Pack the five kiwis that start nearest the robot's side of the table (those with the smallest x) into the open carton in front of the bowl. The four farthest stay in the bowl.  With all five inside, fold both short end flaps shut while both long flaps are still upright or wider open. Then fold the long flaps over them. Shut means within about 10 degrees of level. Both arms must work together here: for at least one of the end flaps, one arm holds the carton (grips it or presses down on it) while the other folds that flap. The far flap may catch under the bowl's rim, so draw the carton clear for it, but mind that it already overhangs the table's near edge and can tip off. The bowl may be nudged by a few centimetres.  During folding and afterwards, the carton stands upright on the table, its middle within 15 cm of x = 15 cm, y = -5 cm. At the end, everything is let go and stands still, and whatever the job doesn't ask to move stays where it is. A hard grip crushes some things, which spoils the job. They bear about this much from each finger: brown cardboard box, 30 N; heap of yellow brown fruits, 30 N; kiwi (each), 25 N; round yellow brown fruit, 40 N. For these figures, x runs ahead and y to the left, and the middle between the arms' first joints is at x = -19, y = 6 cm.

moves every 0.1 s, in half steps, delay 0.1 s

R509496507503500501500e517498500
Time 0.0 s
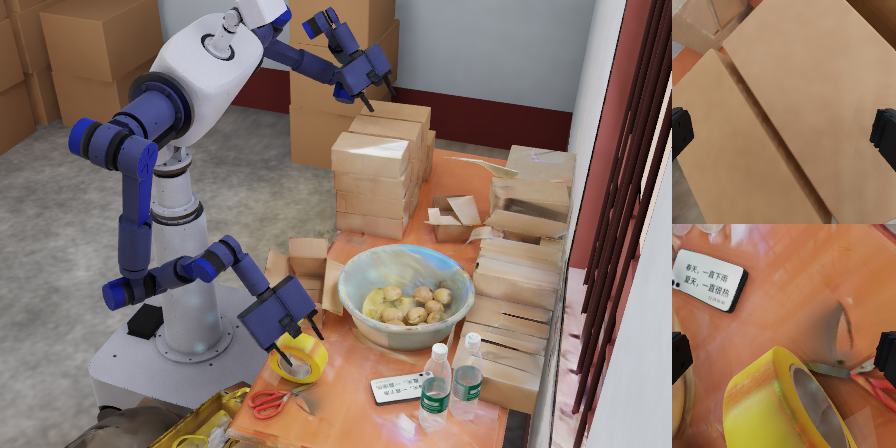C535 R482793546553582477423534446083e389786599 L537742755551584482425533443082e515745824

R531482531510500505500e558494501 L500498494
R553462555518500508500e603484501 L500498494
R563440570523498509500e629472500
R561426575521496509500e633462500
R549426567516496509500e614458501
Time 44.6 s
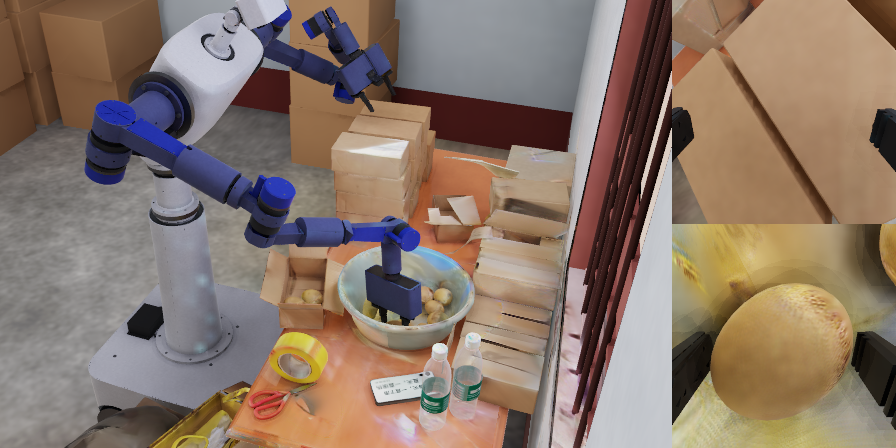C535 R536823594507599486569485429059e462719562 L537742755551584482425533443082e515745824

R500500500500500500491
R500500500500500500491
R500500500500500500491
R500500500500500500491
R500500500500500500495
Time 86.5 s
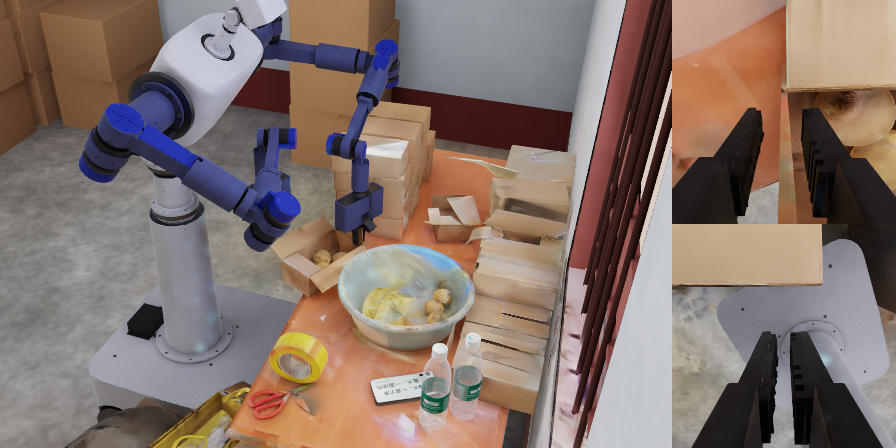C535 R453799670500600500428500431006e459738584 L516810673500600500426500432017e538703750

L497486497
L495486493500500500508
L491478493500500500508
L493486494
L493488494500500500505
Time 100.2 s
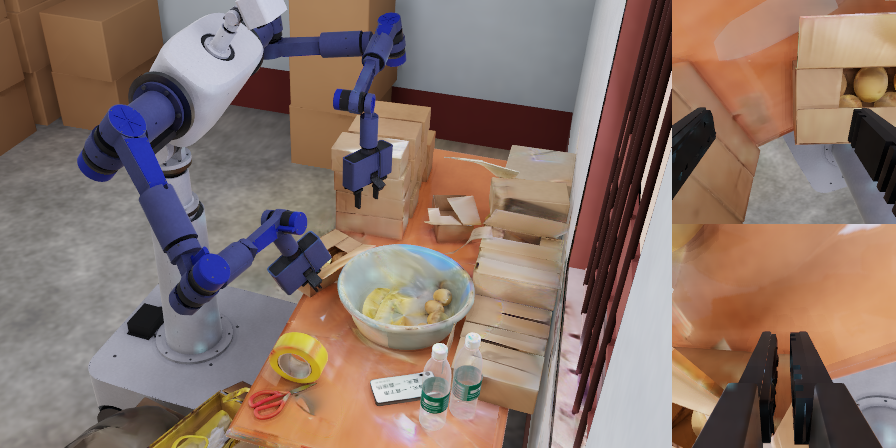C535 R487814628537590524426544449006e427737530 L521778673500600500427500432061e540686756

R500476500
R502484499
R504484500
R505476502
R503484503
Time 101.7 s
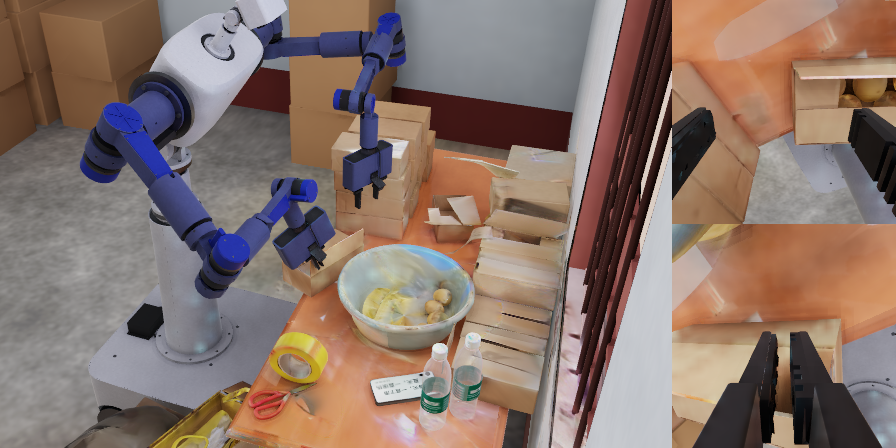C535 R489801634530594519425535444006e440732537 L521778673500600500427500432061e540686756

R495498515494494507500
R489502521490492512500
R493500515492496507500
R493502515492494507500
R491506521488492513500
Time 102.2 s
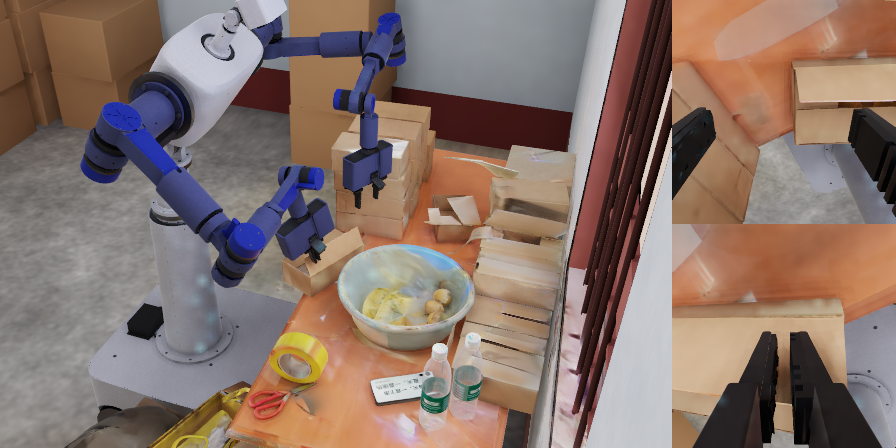C535 R486801639521597513426524437006e447731546 L521778673500600500427500432061e540686756

R495502515493494509500
R496504517495494508500
R493512520490492512500
R495506515493494509500
R497508514495498508500
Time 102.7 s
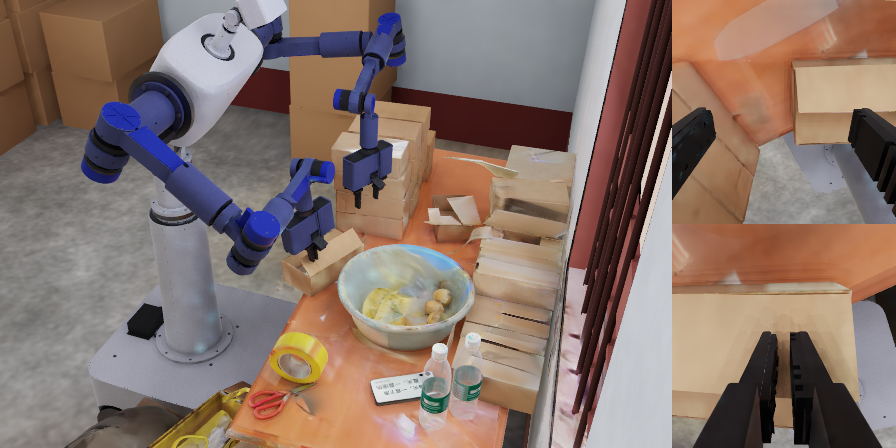C535 R485803643511599507428513432006e453731554 L521778673500600500427500432061e540686756

R493516515490498512500
R495510510495498508500
R495512510496498506500
R493522509495500508500
R495514508498500505500
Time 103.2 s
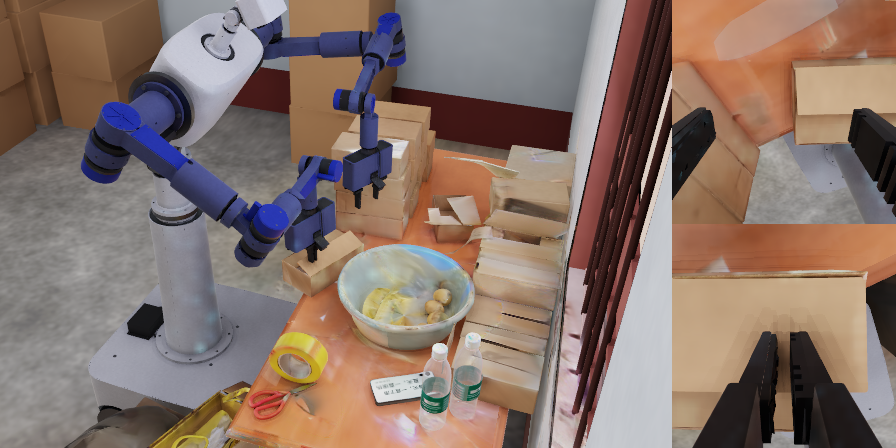C535 R484807646502600500428502430005e456732562 L521778673500600500427500432061e540686756

R498512505
R497518503
R496518501
R498498501
R500480500
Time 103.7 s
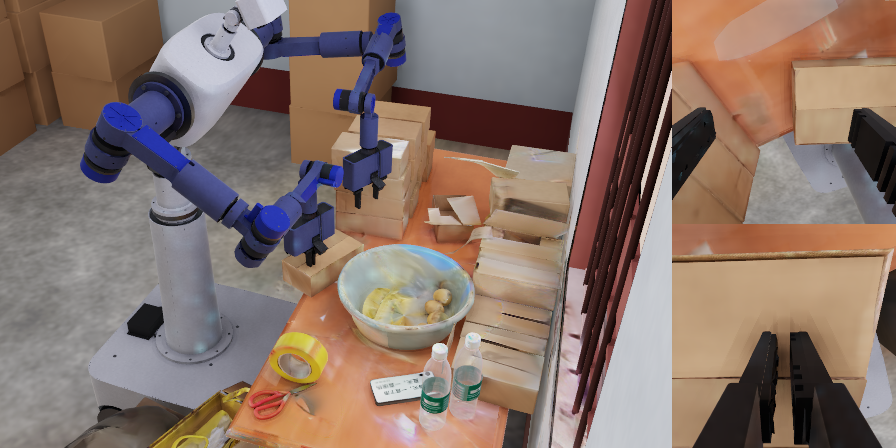C535 R483810647501600500428501430005e456733564 L521778673500600500427500432061e540686756

R500478500499500503513
R500478500498500501513
R501480502500500500521
R500480500500500500516
R500480500500500500523
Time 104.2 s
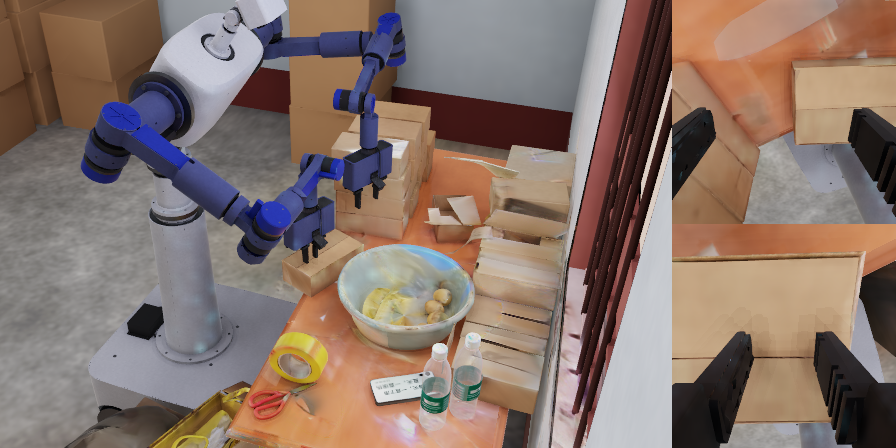C535 R483804647501600499428500430033e457731564 L521778673500600500427500432061e540686756

R502480499500500500517
R502490499500500500506
hold
hold
hold
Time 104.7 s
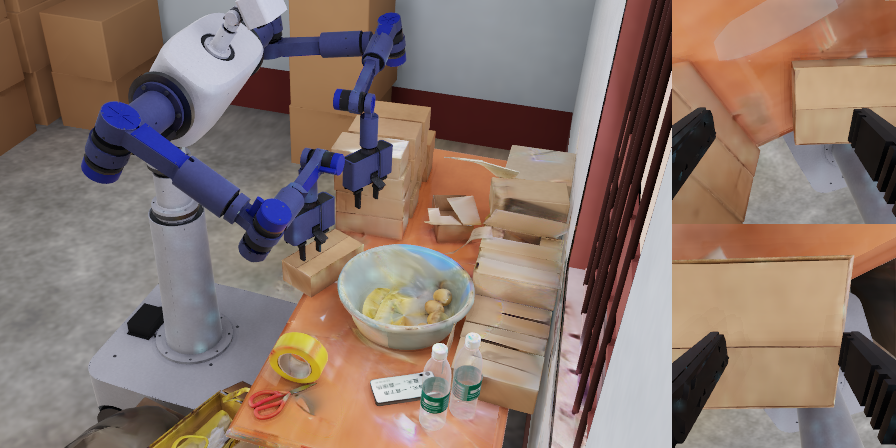C535 R483802647501600499428500430050e458730564 L521778673500600500427500432061e540686756

R504502499500498500483
R507506497500498500483
R508510499500498500475
R508510499500498500481
R507510497500498500481
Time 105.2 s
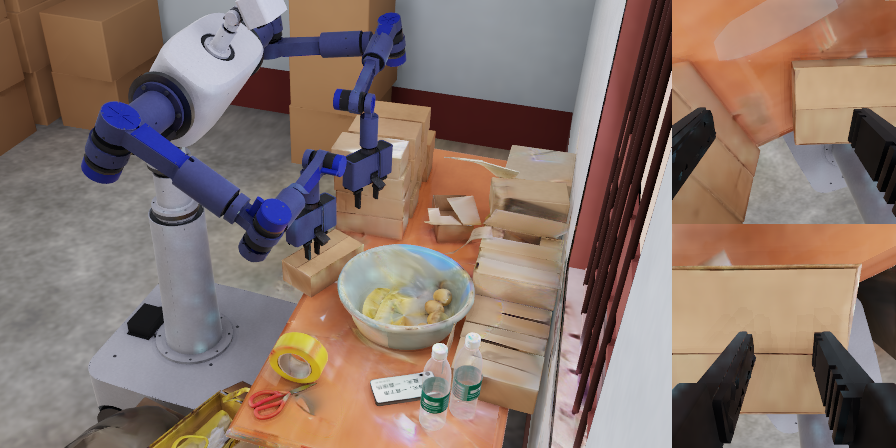C535 R485803646501600500429500429020e458730564 L521778673500600500427500432061e540686756

R506514498500498500487
R501520502
R498522505
R497514503
R496514501
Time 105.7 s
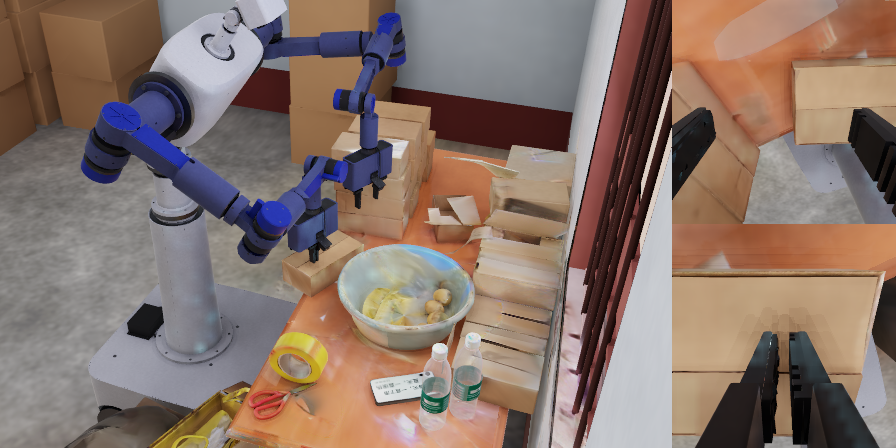C535 R485807647501600499430500429005e457732564 L521778673500600500427500432061e540686756

R497518503
R499516503
R498496501
R500478500
R500474500
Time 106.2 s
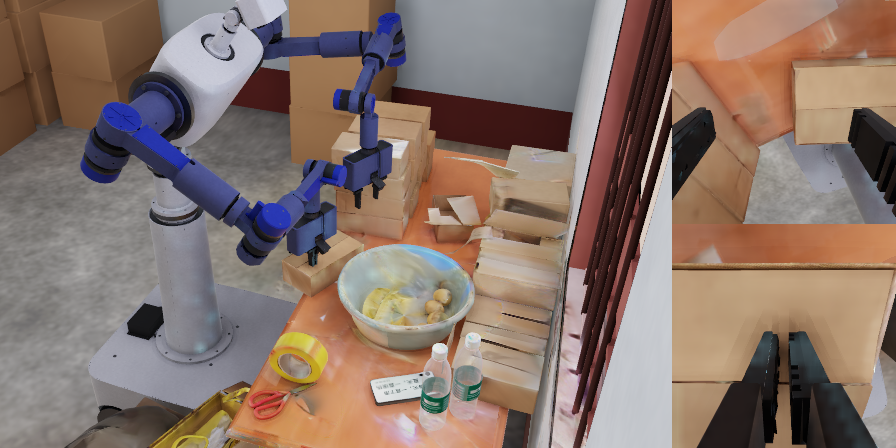C535 R484808647500600499430500429004e457733565 L521778673500600500427500432061e540686756

R500472500
R500472500
R502472499
R500484500
hold
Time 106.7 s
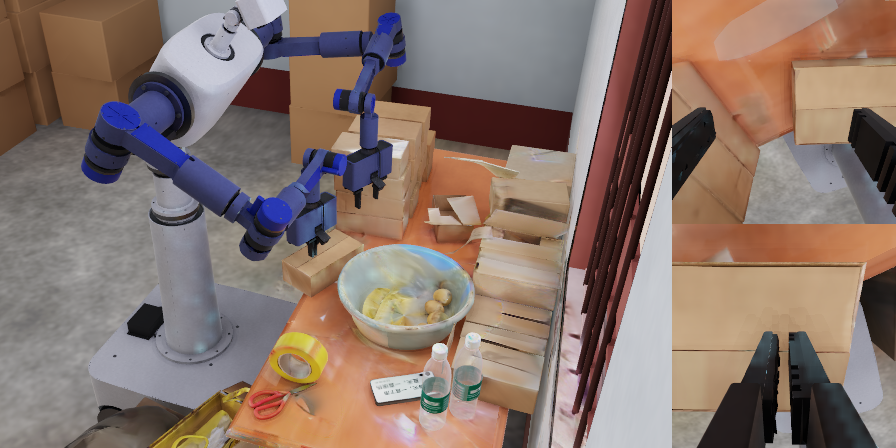C535 R484802647501600499430500429004e458730564 L521778673500600500427500432061e540686756

hold
hold
R494494496e497498493
R476476481503502501500e494490472
R454458464e487478449
R435442448e484466436
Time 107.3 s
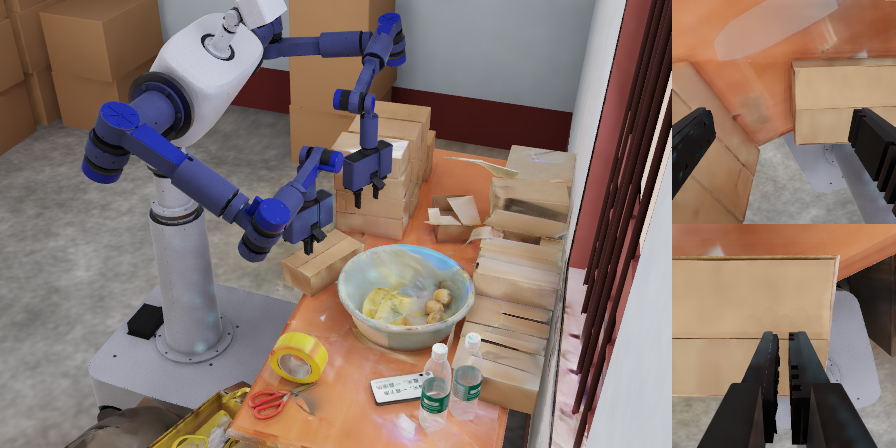C535 R479797643500600501429500429004e457727558 L521778673500600500427500432061e540686756

R421436438e478460427
R415440434e472460427
R420448436497498499500e471462434
R434458446e476468449
R457474465e483480466
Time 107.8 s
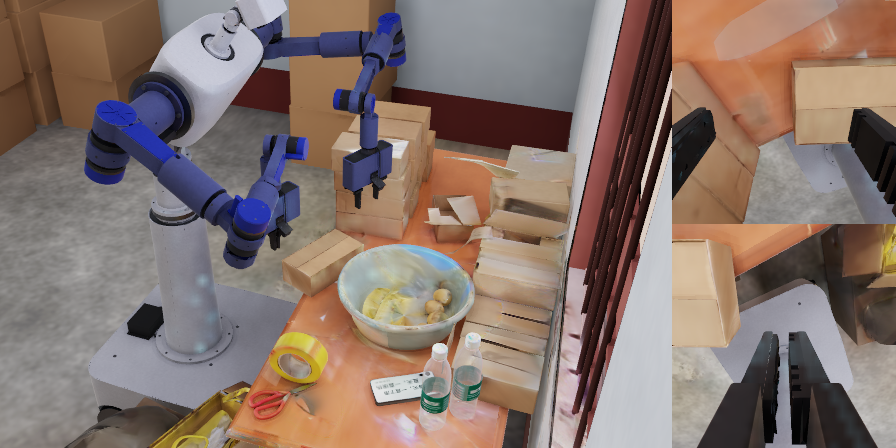C535 R458782628500600500430500429004e452719543 L521778673500600500427500432061e540686756

R484492487e493492488
R499498496
hold
hold
hold
R500500500500500500540
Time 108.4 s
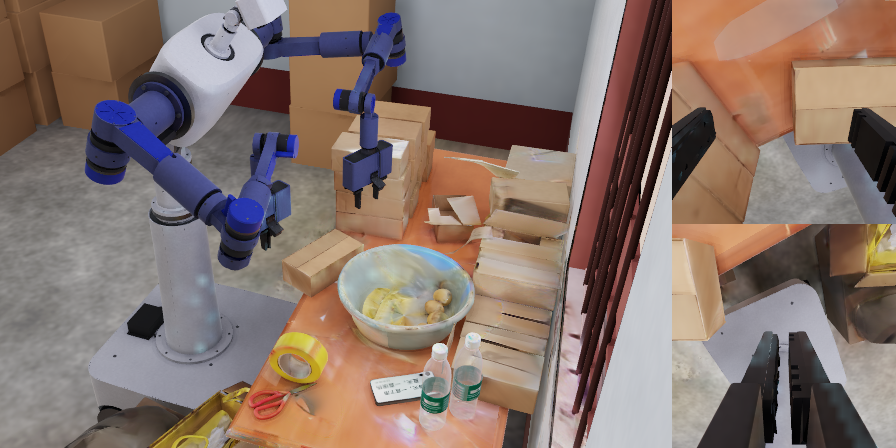C535 R456780626500600500430500429004e450716540 L521778673500600500427500432061e540686756

R500500500500500500540
R498500501500500500540
R500500500500500500536
R500500500500500500519
R500500500500500500505
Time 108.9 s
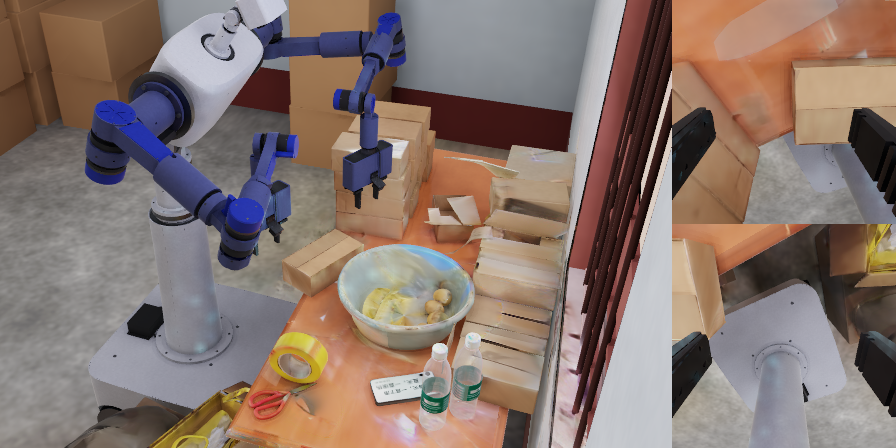C535 R456780626500600500430500429070e450716540 L521778673500600500427500432061e540686756

hold
hold
hold
hold
hold
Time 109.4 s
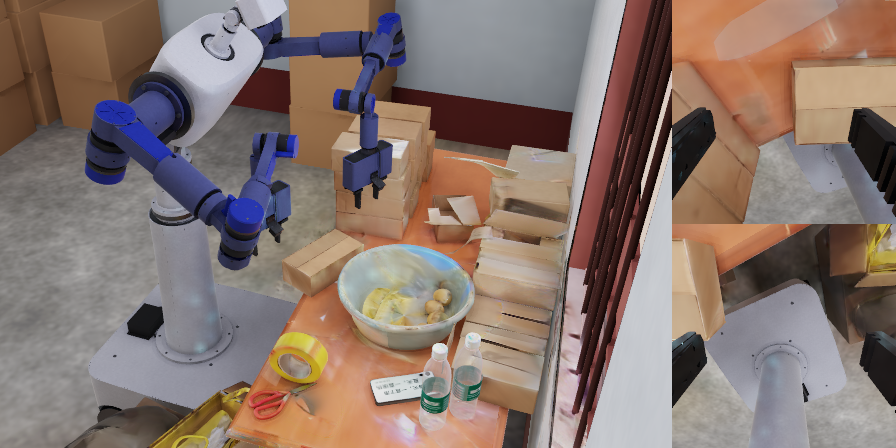C535 R456780626500600500430500429070e450716540 L521778673500600500427500432061e540686756

hold
hold
hold
hold
hold
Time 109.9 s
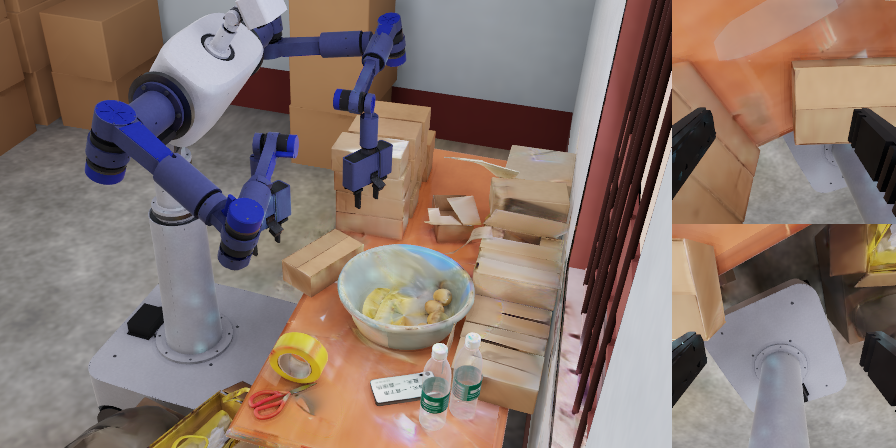C535 R456780626500600500430500429070e450716540 L521778673500600500427500432061e540686756

hold
hold
hold
hold
hold
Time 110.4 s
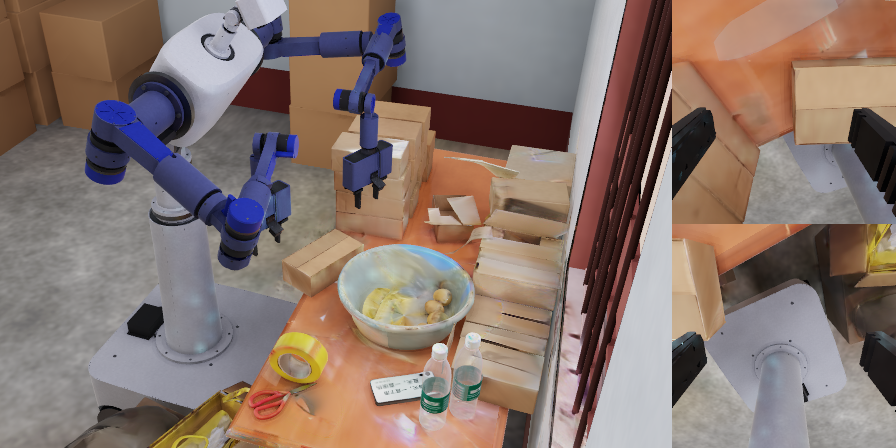C535 R456780626500600500430500429070e450716540 L521778673500600500427500432061e540686756

done
